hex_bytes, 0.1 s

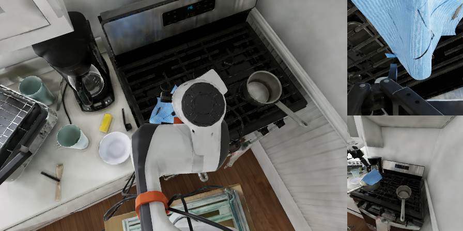R 45 602 275, -2 90 43, -99 -8 11, 77. Camera 894, 2 94 35, 100 -2 0

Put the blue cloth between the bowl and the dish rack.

8007FA8018008008001E9
